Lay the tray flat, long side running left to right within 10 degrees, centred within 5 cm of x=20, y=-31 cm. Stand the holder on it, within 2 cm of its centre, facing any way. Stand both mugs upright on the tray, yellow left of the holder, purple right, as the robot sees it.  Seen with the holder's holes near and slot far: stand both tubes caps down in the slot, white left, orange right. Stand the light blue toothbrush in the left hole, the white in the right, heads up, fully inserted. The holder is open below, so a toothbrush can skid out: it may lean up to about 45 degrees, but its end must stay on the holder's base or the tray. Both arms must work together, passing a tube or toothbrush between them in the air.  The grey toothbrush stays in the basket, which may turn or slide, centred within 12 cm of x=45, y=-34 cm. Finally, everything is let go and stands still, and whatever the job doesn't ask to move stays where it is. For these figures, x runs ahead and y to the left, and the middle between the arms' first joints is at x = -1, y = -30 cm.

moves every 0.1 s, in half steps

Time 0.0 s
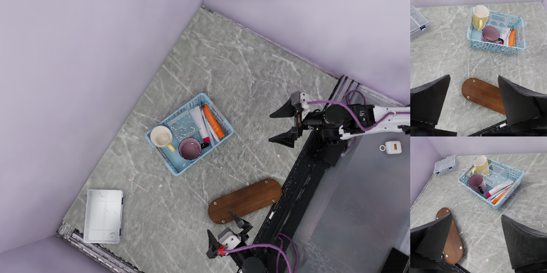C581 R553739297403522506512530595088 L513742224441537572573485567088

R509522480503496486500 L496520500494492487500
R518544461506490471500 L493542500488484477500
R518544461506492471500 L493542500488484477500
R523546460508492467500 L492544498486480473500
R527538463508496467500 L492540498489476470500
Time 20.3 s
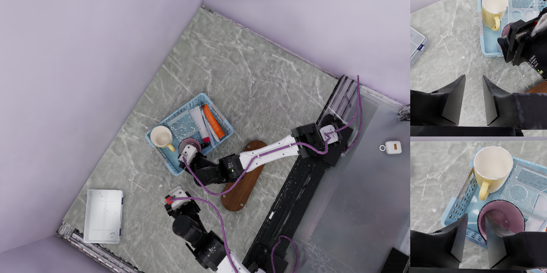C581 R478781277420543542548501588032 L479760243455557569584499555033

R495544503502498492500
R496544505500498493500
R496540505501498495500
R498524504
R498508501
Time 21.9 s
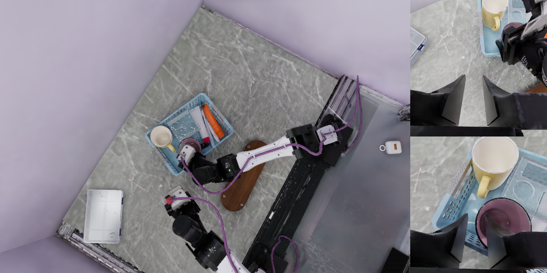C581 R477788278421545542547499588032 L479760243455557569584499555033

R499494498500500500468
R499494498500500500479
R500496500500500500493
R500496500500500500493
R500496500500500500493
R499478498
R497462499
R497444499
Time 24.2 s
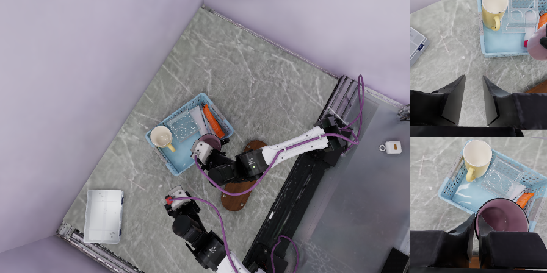C581 R496763277426555540543492590007 L479760243455557569584499555033

R553430506495510531493 L506514552496500498500
R572446510498510527493 L506520576495500496500
R555444509499510526493 L507516561
R552442508498510527493 L503516559496494498500
R550448509499512529493 L503514559496492498500
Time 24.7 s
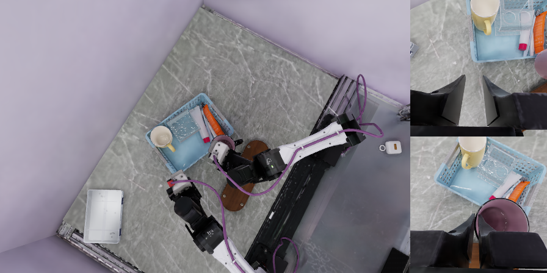C581 R509764277425554539542494590007 L480764254458560568585499553033

R568462512499512526493 L505514577496494498500
R552460513500512523493 L506514560496496498500
R548462510498512524493 L504518556495494496500
R547470511498512524493 L502516557495494496500
R567488513502512522493 L505518574495494496500
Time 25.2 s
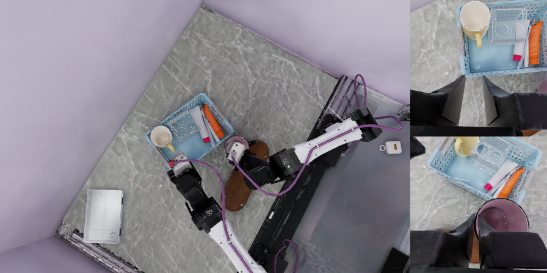C581 R520766277424553539543495590007 L481765267458562567585500553033

R549482512501512521493 L511522552494496494500
R545482512500512523493 L513530548491494494500
R543486513498512524493 L510528548489494493500
R560502515501512521493 L509526565489494493500
R543494513503512520493 L514526550489496493500
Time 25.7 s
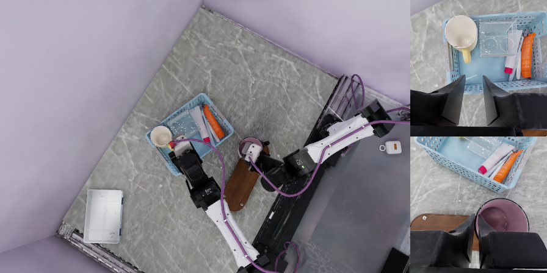C581 R534773277424553538542495591007 L481768281459563566585499553033

R541492513501512521493 L518534545488496491500
R544498515501514521493 L515534545486494492500
R555508518503514520493 L513530555489494493500
R544500515503512520493 L515532545489496493500
R521488515503512520493 L517536532486496492500
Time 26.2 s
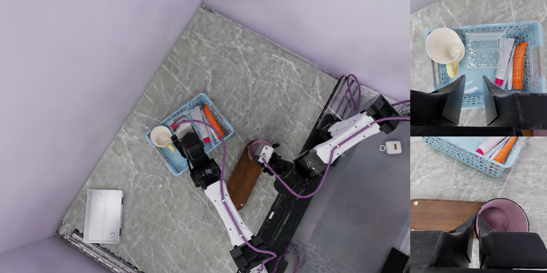C581 R545779276423552537542496591007 L483771295461566564585499553033

R503476520504514518493 L513530522487496494500
R494470520504514518493 L510522524490496495500
R493468519505512516493 L514524519490496495500
R494470518507510515493 L514524512490496495500
R494470518507510515493 L512524509490496495500
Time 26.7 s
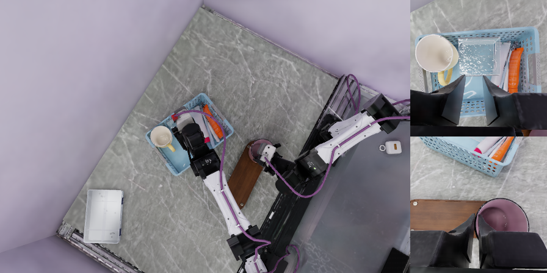C581 R547780276423551539544498590007 L484774302462568562584498554033

R493472516507508515493 L510524505490498495500
R494476513505508511493 L509522506491498496500
R496484509504506507493 L511522507491498496500
R496492505503504505493 L513522506491498496500
R497496499 L513518502491498496500
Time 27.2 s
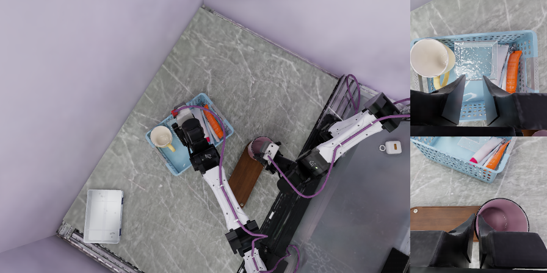C581 R546776278422546543547498588007 L484775305462569561584498554033

L510518494491498496500
L510516489491498496500
R498502497 L507516489492496498500
R498502497 L507514489492496498500
L506514491495498499500
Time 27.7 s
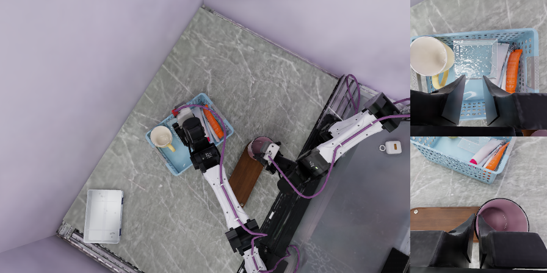C581 R546776278422545543548498588007 L485776304462571559584499555033

L506512494
L503508498
L501508497
L501508497
L501508497
L501508497
L502506499
hold
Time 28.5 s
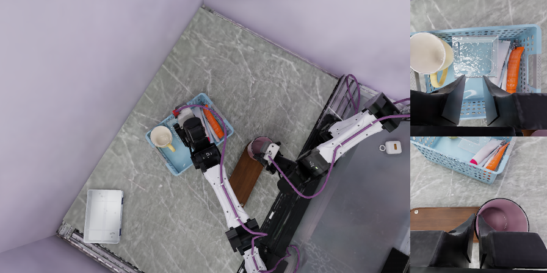C581 R546776278422545543548498588007 L485777304462572558584499555033

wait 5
R497510495 L499510505500498500500
R496520493 L496524509
R496524493 L494538513
R500526496 L493546516500496500500
R502520499 L494534513
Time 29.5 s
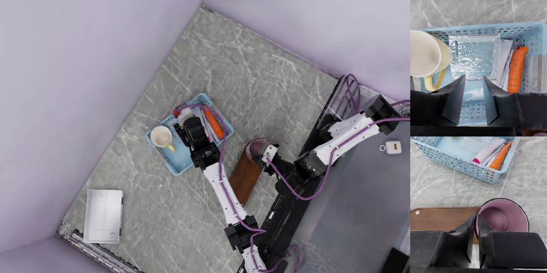C581 R544778277422545543548499588007 L485781304463573557583499555033

R507524503 L492524514
R509530506 L492514514
R511528507 L491506512505498501500
R511526507 L490512511
R510520508 L492516510
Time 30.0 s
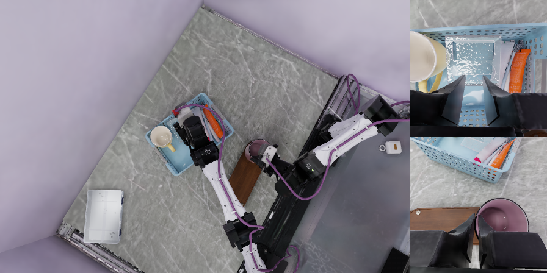C581 R544779276421544543548500588007 L485785306462573557583499556033

R510518508 L492516510
R510520508 L490518511
R511520510 L490518511
R510518508 L490516511
R506510506 L491508508
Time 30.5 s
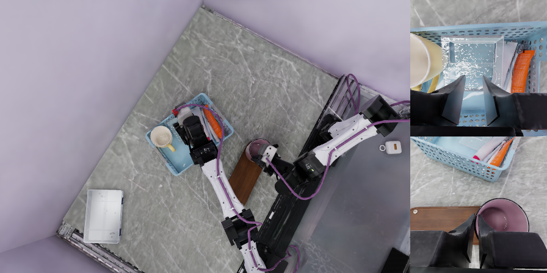C581 R545780277421545543548499588007 L484789307462573557583499556033

R505506504 L491498508
R505506504 L492496507
R505506504 L493496504
R505506504 L493496504
R505506504 L493496504
R505506504 L493496504
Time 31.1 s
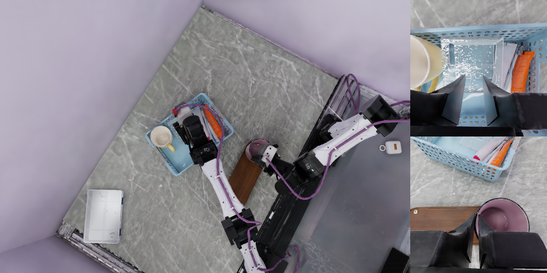C581 R545780277421544543548500588007 L484789308462573557583499556033

R505506504 L495496503
R505506504 L497498502
R505506504 L498496504
R505506504 L498494504
R505506504 L499494503
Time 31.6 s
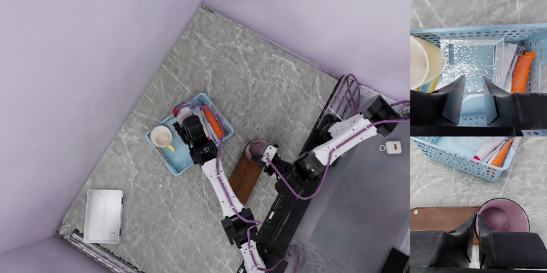C581 R545780277421544543548500588007 L484790308462573557583499556033

R507506503 L499492503
R505506501 L499492503
R505506501 L499492503
R505506504 L499494503
R505506504
R505506504
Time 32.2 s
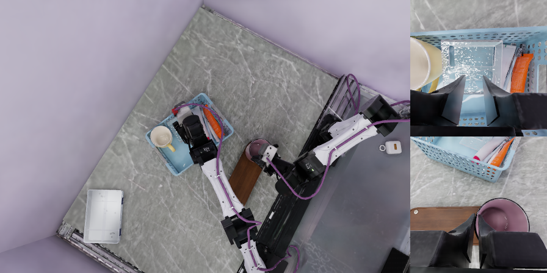C581 R545780277421544543548500588007 L484789308462572558583499556033

R504506502
R504506502
R504506502501498497525 L502500499498500501468
R503504501499498498525 L502500499498500501468
R503502501499498498523 L501502497498500501480
R490486487494498506500 L502506496499500498488
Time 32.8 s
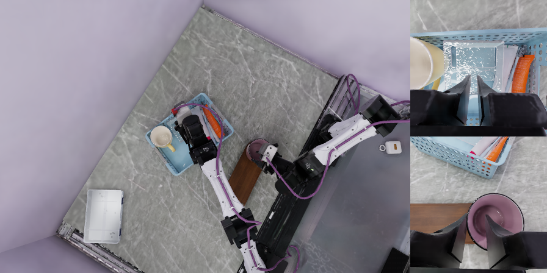C581 R547783279423546544548495588031 L483789308461572557582500557013

R488484484492498507500 L502504496499500498488
R487484487492498507500 L501504497499500498488
R487484487492498507500 L502504496
R497466483492498507500 L502486499
R507450477492498507500 L503468501
R521426473494500506500 L503450501
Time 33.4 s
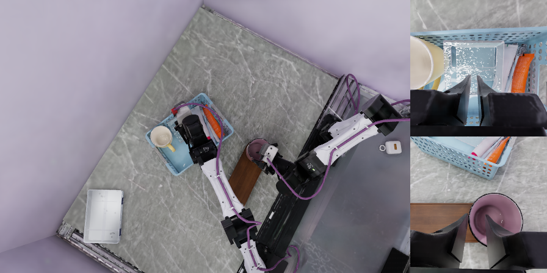C581 R547780277422546543546496589031 L483788308461573556582500557013

R532412471493502504500 L501434502
R527424498494508501506 L509418492503506501490
R519442528496512498506 L518406484503510501490
R512458554497516495505 L527400474501514502490
R506472545498514497500 L523404477502514503490
